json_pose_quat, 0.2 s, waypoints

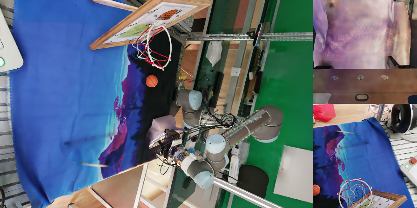R 157 238 54, -32 -19 -93, -14 98 -15, 83. Camera 990 -37 579, -81 10 -58, -59 -18 79
{"arm": {"position": [0.157, 0.238, 0.054], "rotation": [0.169, 0.058, -0.980, 0.089], "gripper": 0.083}}

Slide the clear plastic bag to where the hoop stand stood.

{"arm": {"position": [0.163, 0.237, 0.053], "rotation": [0.168, 0.058, -0.980, 0.085], "gripper": 0.077}}
